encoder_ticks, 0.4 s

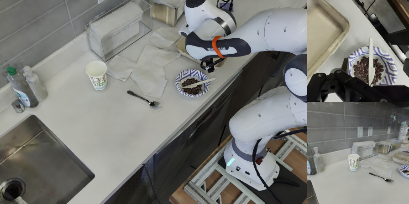R joints -10 -28 -4 -156 -18 121 -56, 318 -134 151, -15 -22 -96, -80 61 -2, 88. Camera -125 633 1177, 38 -39 -84, -71 -70 0
1930,1725,2008,278,1838,3424,1416,88

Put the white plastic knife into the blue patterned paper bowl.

1932,1717,2009,277,1845,3417,1410,88
